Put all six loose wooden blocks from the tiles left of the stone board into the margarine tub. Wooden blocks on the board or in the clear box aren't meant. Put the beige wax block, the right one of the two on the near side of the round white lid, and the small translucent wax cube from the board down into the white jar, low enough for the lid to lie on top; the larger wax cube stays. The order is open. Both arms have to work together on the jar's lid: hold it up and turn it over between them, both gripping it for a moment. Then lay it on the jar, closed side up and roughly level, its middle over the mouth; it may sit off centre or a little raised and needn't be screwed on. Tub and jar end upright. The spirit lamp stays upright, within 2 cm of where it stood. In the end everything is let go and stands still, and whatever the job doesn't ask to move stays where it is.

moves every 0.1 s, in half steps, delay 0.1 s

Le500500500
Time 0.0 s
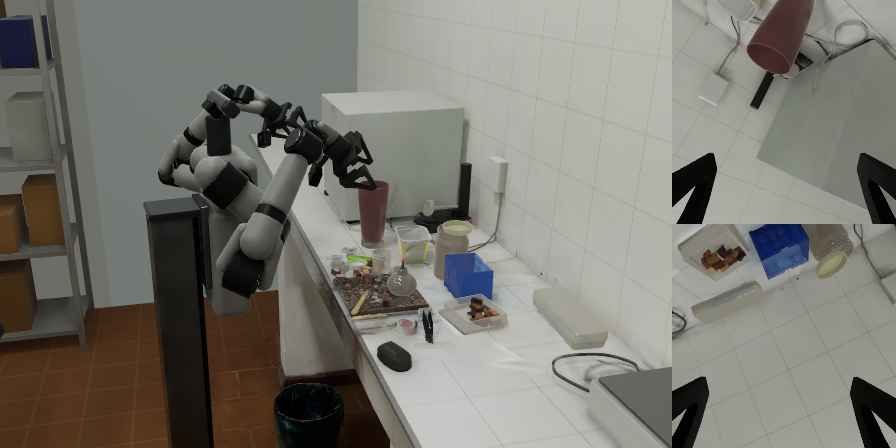C520 R520610631570563533493459591089e453641562 L473612746572564529438539568089e377642749

L501498507e502502501
L504498512494498498500e504502502
L506496517493496497500e507504505
L508496523493496497500e510504506
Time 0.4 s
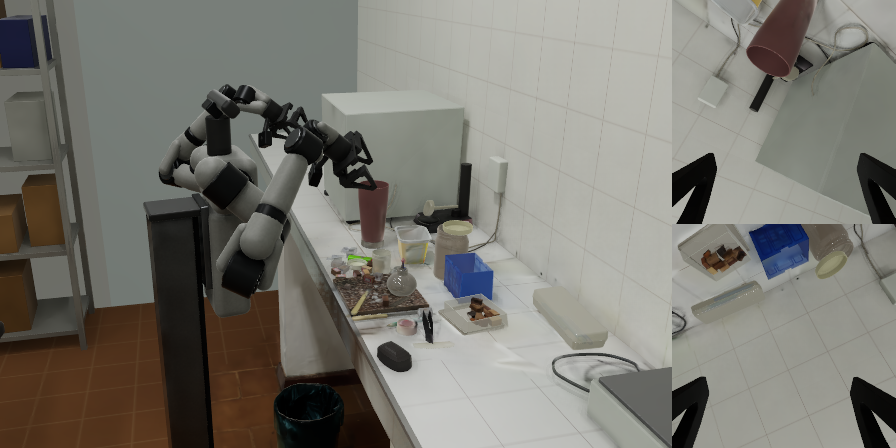C520 R520610631570563533493459591089e453641562 L474613746571565527438540568089e378642750

L508494527491494496500e512506507
L511494531488494497500e514506508
L512494533486494497500e517506511
L515496538484492496500e519508512
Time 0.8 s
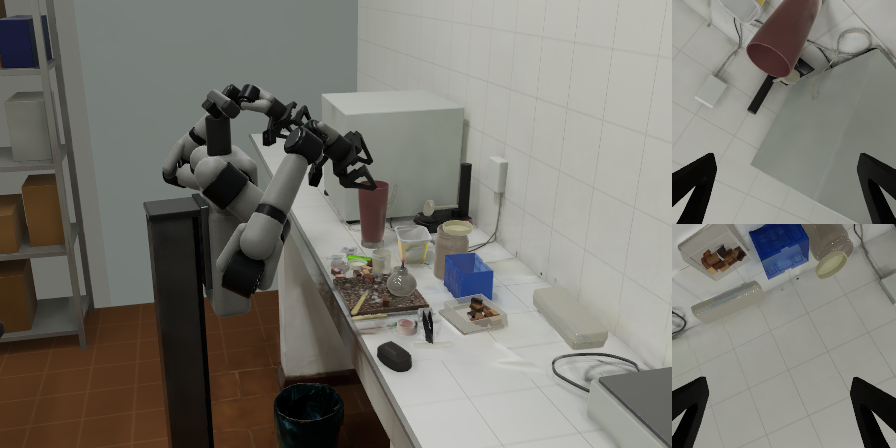C520 R520610631570563533493459591089e453641562 L477614750571566523438544564089e381643752

L516496541483492495500e521510511
L520496541482494497500e524508514
L524496538482494497500e528508516
L527498535482494497500e531508515
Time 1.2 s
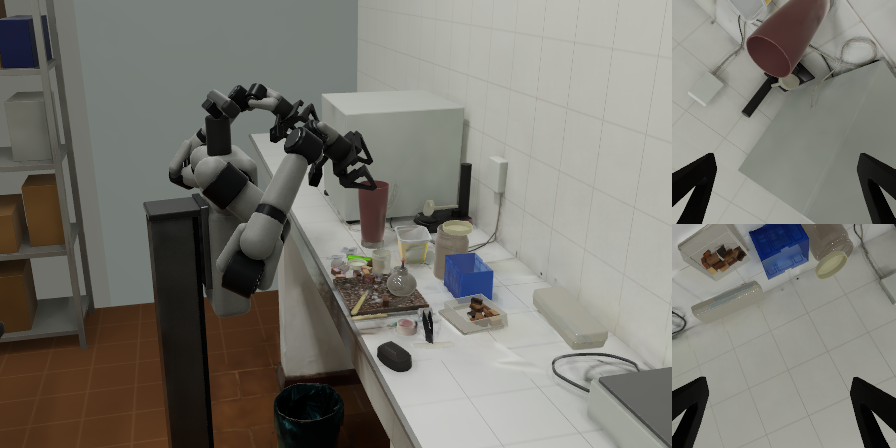C520 R520610631570563533493459591089e453641562 L482615756571568517436552557089e385644754

L528500531481496499500e533508515
L533502526481498499500e534506516
L539502522479498498500e539506516
L543504515478500500500e541504517
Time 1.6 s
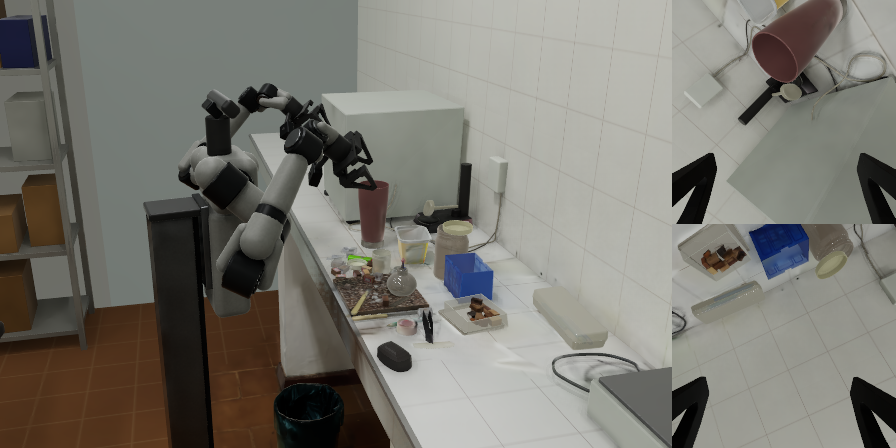C520 R520610631570563533493459591089e453641562 L490617761570571506436559548089e393645758

L546504508480502503500e544500518
L548502500481504503500e547498517
L551504491483506504500e550496516
L554504483484508507500e552494515
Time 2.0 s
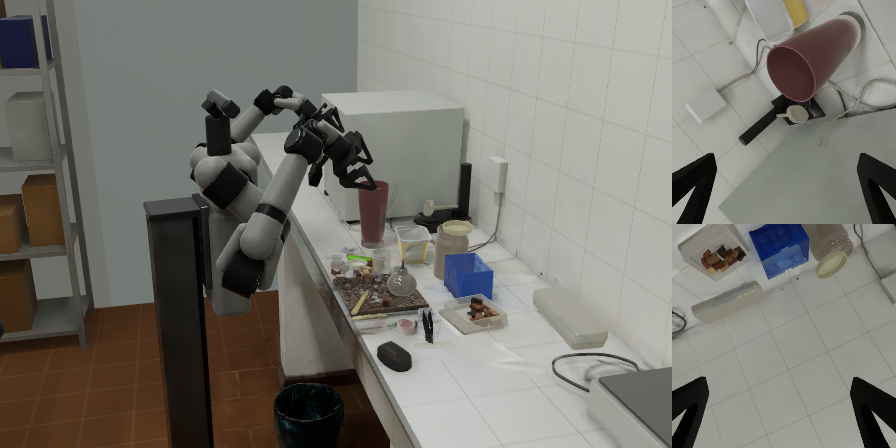C520 R520610631570563533493459591089e453641562 L500620759568573493436563543089e401645761

L554504472486510507500e553490513
L554502462486512507500e554488511
L554504453490514509500e555486509
L553506444491514511500e555482507
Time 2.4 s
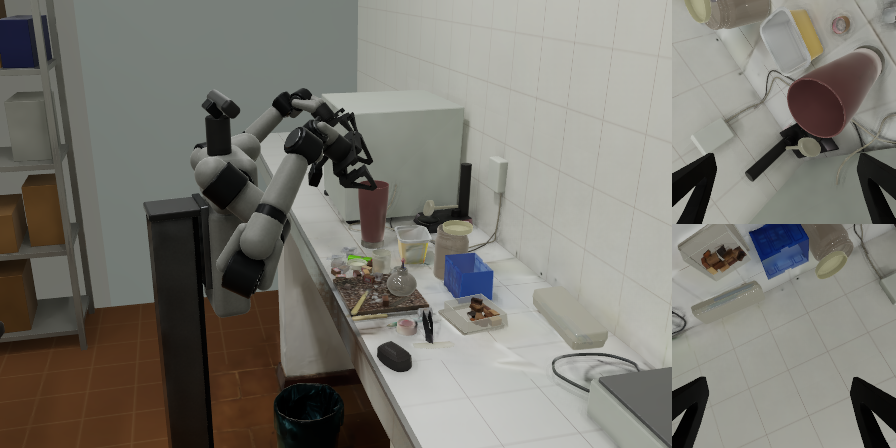C520 R520610631570563533493459591089e453641562 L510623752561576481436563543089e410643764

L548506435495514511500e555478507
L544506429497516512500e554474505
L538508423501518513500e555472503
L532510420503518514500e554468500
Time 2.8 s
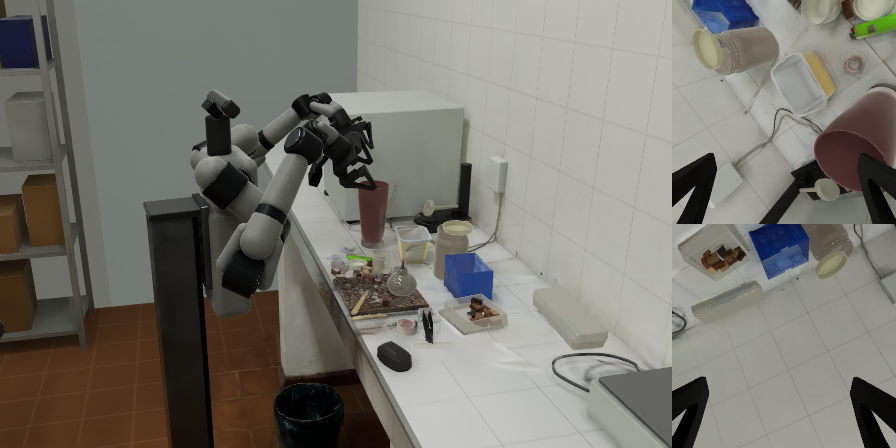C520 R520610631570563533493459591089e453641562 L519627737551581471436558550089e421639765

L525512417507518516500e551466497
L520516418508516516500e550464494
L511518418511516515500e546464493
L504522420514518514500e542464491
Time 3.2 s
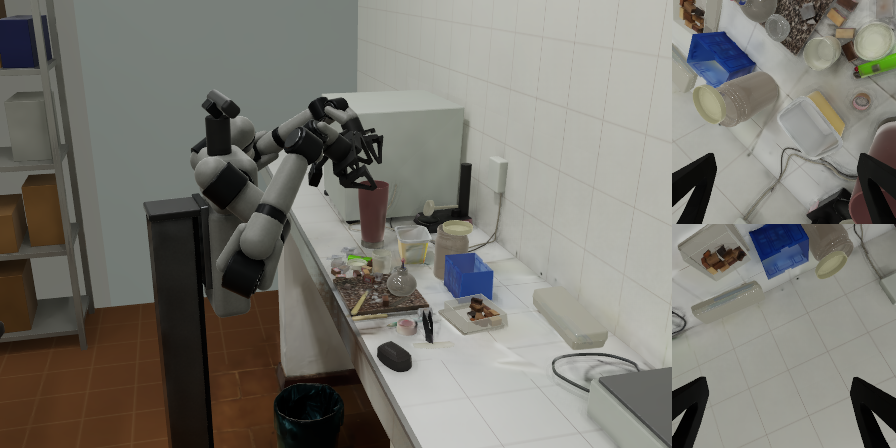C520 R520610631570563533493459591089e453641562 L523632719536588468437548561089e430633764

L498526426516518515500e541462491
L494528431516516513500e537462489
L491528438519514512500e533462488
L486532445519512512500e531462487
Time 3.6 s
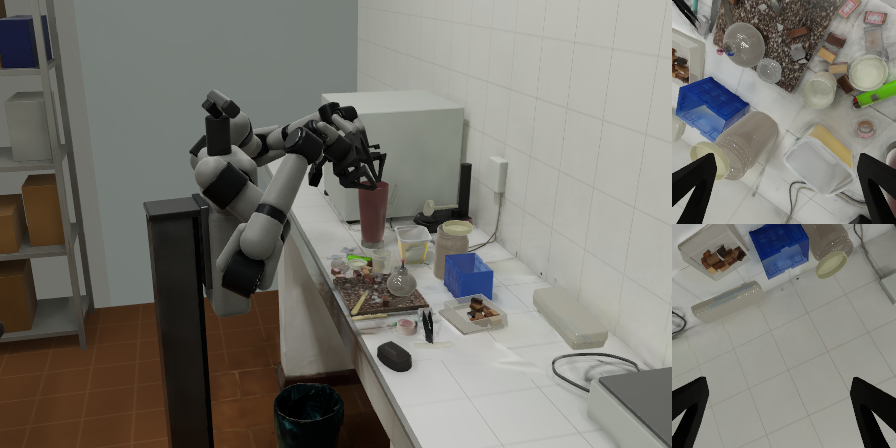C520 R520610631570563533493459591089e453641562 L521639703522594473442535573089e438626762

L483532452521512513500e528464485
L480532459521510511500e525466486
L479532466520510510500e523468486
L480530475519510508500e518470488
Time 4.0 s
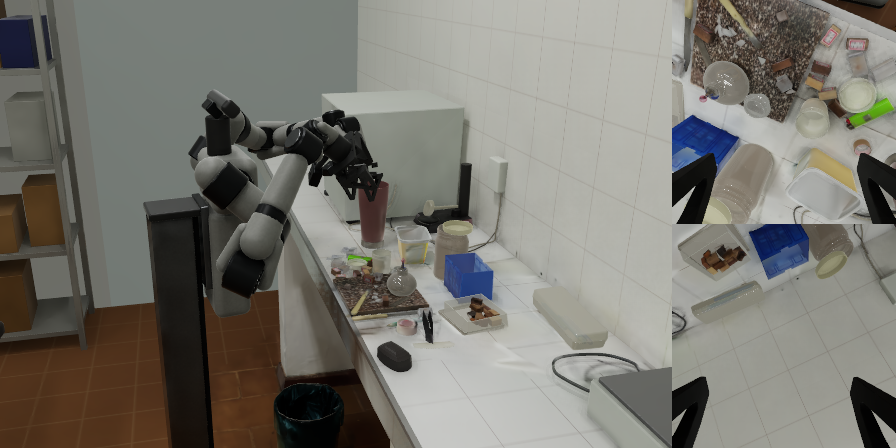C520 R520610631570563533493459591089e453641562 L516647693511598484447519582089e443619760

L482528482519508508500e516472487
L484526487519504508500e513474488
L485524490517504505500e513478490
L488518493514504503500e510482491
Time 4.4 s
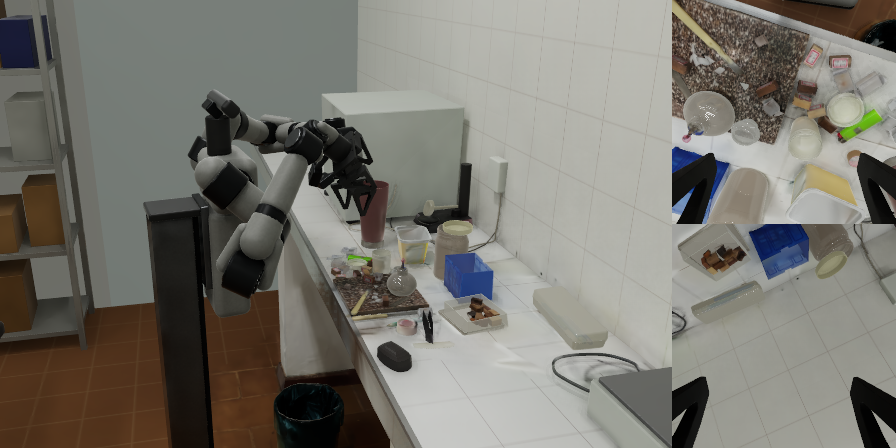C520 R520610631570563533493459591089e453641562 L511653688505600495452507587089e445614757

L490514498510502502500e507486494
L496510500508502501500e504490495
L499506502506500502500e504494495
Le503496497
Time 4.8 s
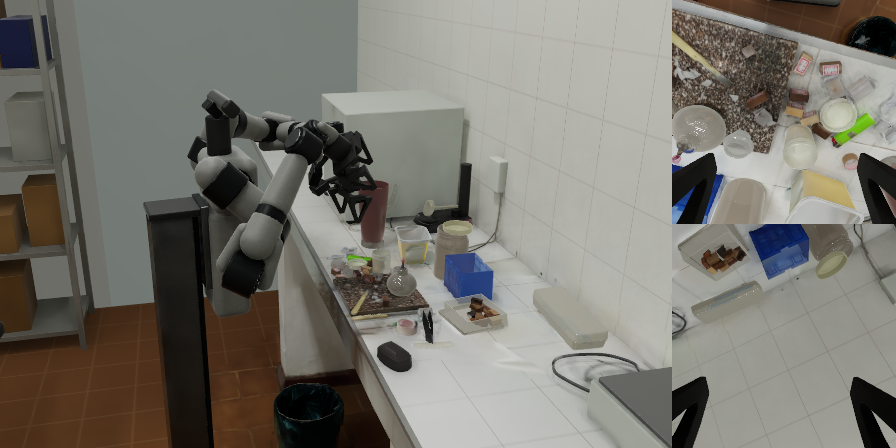C520 R520610631570563533493459591089e453641562 L508656687503600501454501589089e446612756

L503500503
hold
hold
hold
L493532512
